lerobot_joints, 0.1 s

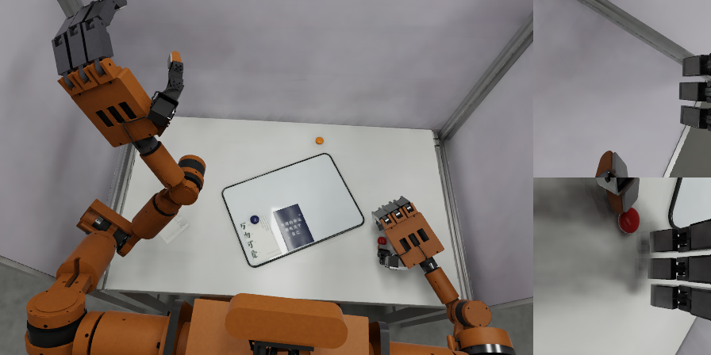R joints 74 -74 -70 -106 -69 -46 77, 386 -339 23, 6 -8 -100, -95 32 -8, 48, tips -133 -50 134, -147 -106 131, -125 -134 130, -102 -161 117. L joints -131 -82 -54 113 -80 63 -98, 521 296 638, 90 -24 -37, 32 93 18, 100, tips -132 47 138, -192 158 118, -169 189 118, -140 213 106. Camera 1 30 1214, 42 2 -91, 10 -99 2
{"right_j1.pos": 74.3, "right_j2.pos": -74.0, "right_j3.pos": -70.4, "right_j4.pos": -106.5, "right_j5.pos": -68.7, "right_j6.pos": -46.1, "right_j7.pos": 77.3, "right_grip.pos": 42, "right_thumb_x.pos": -133.3, "right_thumb_y.pos": -50.0, "right_thumb_z.pos": 133.9, "right_index_x.pos": -147.2, "right_index_y.pos": -105.8, "right_index_z.pos": 131.2, "right_middle_x.pos": -124.6, "right_middle_y.pos": -134.3, "right_middle_z.pos": 129.5, "right_ring_x.pos": -102.5, "right_ring_y.pos": -160.5, "right_ring_z.pos": 117.0, "left_j1.pos": -131.4, "left_j2.pos": -81.7, "left_j3.pos": -54.3, "left_j4.pos": 113.0, "left_j5.pos": -80.2, "left_j6.pos": 63.5, "left_j7.pos": -97.5, "left_grip.pos": 83, "left_thumb_x.pos": -132.0, "left_thumb_y.pos": 47.0, "left_thumb_z.pos": 138.3, "left_index_x.pos": -191.9, "left_index_y.pos": 157.7, "left_index_z.pos": 117.6, "left_middle_x.pos": -168.5, "left_middle_y.pos": 188.9, "left_middle_z.pos": 117.9, "left_ring_x.pos": -139.9, "left_ring_y.pos": 212.8, "left_ring_z.pos": 106.3}

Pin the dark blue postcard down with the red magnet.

{"right_j1.pos": 74.5, "right_j2.pos": -74.2, "right_j3.pos": -70.4, "right_j4.pos": -105.9, "right_j5.pos": -68.3, "right_j6.pos": -46.5, "right_j7.pos": 76.7, "right_grip.pos": 41, "right_thumb_x.pos": -133.3, "right_thumb_y.pos": -49.8, "right_thumb_z.pos": 134.0, "right_index_x.pos": -147.7, "right_index_y.pos": -106.2, "right_index_z.pos": 131.1, "right_middle_x.pos": -124.6, "right_middle_y.pos": -134.3, "right_middle_z.pos": 129.5, "right_ring_x.pos": -103.2, "right_ring_y.pos": -161.2, "right_ring_z.pos": 117.0, "left_j1.pos": -131.4, "left_j2.pos": -81.7, "left_j3.pos": -54.3, "left_j4.pos": 113.0, "left_j5.pos": -80.2, "left_j6.pos": 63.5, "left_j7.pos": -97.5, "left_grip.pos": 82, "left_thumb_x.pos": -131.9, "left_thumb_y.pos": 47.2, "left_thumb_z.pos": 138.2, "left_index_x.pos": -192.3, "left_index_y.pos": 157.9, "left_index_z.pos": 117.2, "left_middle_x.pos": -168.6, "left_middle_y.pos": 189.0, "left_middle_z.pos": 117.8, "left_ring_x.pos": -139.4, "left_ring_y.pos": 212.3, "left_ring_z.pos": 106.6}
